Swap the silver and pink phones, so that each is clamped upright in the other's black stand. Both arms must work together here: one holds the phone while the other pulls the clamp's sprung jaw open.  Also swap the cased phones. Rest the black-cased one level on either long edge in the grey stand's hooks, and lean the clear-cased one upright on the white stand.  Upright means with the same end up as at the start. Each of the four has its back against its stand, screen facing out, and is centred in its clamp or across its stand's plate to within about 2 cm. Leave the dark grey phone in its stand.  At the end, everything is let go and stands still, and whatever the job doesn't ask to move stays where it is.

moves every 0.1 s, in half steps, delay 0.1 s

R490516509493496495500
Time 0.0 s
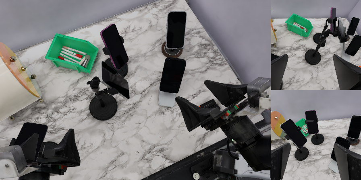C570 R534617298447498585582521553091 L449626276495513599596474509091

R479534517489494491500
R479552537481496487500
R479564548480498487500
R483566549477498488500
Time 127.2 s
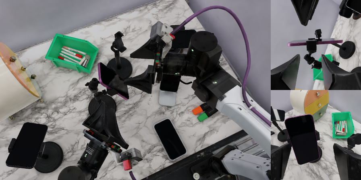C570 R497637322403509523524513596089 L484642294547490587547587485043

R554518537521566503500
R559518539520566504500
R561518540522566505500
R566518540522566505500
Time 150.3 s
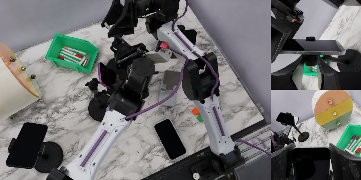C570 R477643359408492463463544582070 L493652351494518598562578489025

R503506497
R500504496
R501502494
R501502494
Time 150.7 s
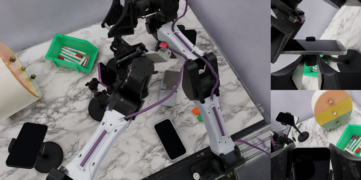C570 R477644359408492463463544582070 L493652352494518598562578489025

R501502494
R501500494
R502498496
hold
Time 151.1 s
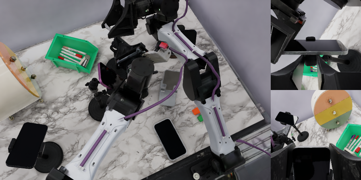C570 R477644359408492463463544582070 L493652352494518598562578489025

R502498496
R502498496
R502498496
R501498498
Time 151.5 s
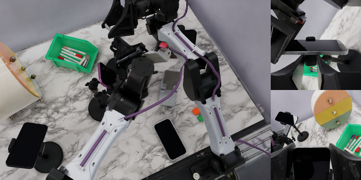C570 R477644359408492463463544582070 L493652352494518598562578489025

R501498498
R501496498
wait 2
R501498498
R501496498
R501496498
R501496498
R501496498
R501496498
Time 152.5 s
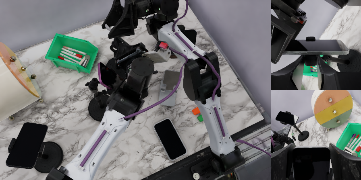C570 R477645359408493462463545581070 L493652352494518598562578489025

R500494500
R500494500
R492492499503502503490 L503500499
R485490500506504507490 L503498497
R488494503506504507490 L506492496
R491498505508504508490 L511488494501502498490
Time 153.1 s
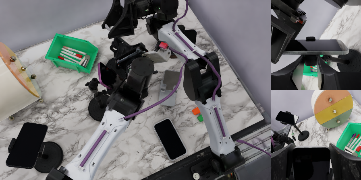C570 R477645359408493462463545582070 L493652352494518598562578489025

R494506513509508510490 L517480490503502499490
R498512519510510511490 L525472487505504498490
R500520529511512514490 L532460481508504497490
R501526538511514514490 L540450478509506495490
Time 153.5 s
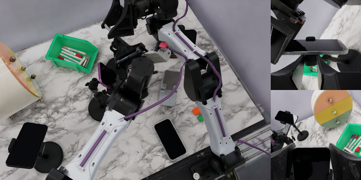C570 R477644358408493462463543582070 L493652352494519598562578489025

R501528542512516516490 L548438466511506494490
R503532547512518516490 L554428456515508491490
R503534552514518517490 L558420449515508491490
R503536552514518517490 L557422451515508491490
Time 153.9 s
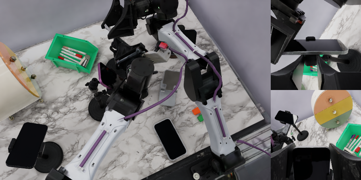C570 R476644358408493462463543582070 L492652351494519598562578489025

R506536555514520517490 L561420446517508492490
R508536556514520517490 L563420442517508490490
R508536556514520517490 L562418438517508490490
R508536556514520517490 L561420446517506490490
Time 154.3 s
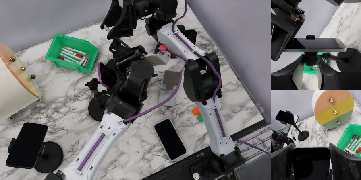C570 R476644358408493461462544582070 L492652349494519598562577488025

R508536556516520518490 L562420449517506490490
R508536556516520518490 L562420449517506490490
R507536558516520518490 L562420444517508492490
R507536558516520518490 L563420441515508491490
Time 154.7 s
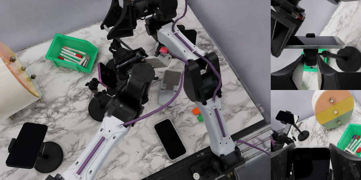C570 R476644358408493461462544582070 L493651346494520598562577488025

R507536558516520518490 L561422446517508492490
R507536558516520518490 L561422450517508492490
R507536558516520518490 L561424457517508490490
R507536558516520518490 L560424459517508490490
